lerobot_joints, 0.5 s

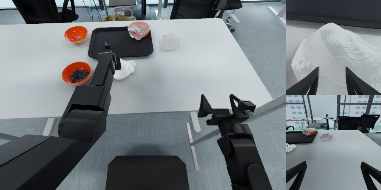R joints 28 5 -4 -120 -6 1 8, 430 -235 196, 100 0 -8, 0 -100 0, 99. L joints 35 1 -4 49 4 13 -52, 722 199 37, 52 7 -85, 17 -99 2, 45. Torso joints 20. Base. Camera 216 26 590, 50 0 -87, 0 -100 -1
{"right_j1.pos": 27.7, "right_j2.pos": 5.0, "right_j3.pos": -3.9, "right_j4.pos": -120.5, "right_j5.pos": -6.4, "right_j6.pos": 0.9, "right_j7.pos": 7.7, "right_grip.pos": 99, "left_j1.pos": 34.9, "left_j2.pos": 1.0, "left_j3.pos": -3.8, "left_j4.pos": 49.0, "left_j5.pos": 4.0, "left_j6.pos": 13.0, "left_j7.pos": -52.2, "left_grip.pos": 45, "t1.pos": 20.0, "forward.pos": 0.0, "left.pos": 0.0, "turn_left.pos": 0.0}

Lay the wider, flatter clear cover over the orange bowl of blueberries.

{"right_j1.pos": 27.7, "right_j2.pos": 5.0, "right_j3.pos": -3.9, "right_j4.pos": -120.5, "right_j5.pos": -6.4, "right_j6.pos": 0.9, "right_j7.pos": 7.7, "right_grip.pos": 99, "left_j1.pos": 34.9, "left_j2.pos": 0.2, "left_j3.pos": -4.0, "left_j4.pos": 49.0, "left_j5.pos": 4.0, "left_j6.pos": 12.9, "left_j7.pos": -52.2, "left_grip.pos": 45, "t1.pos": 20.0, "forward.pos": 0.0, "left.pos": 0.0, "turn_left.pos": 0.0}
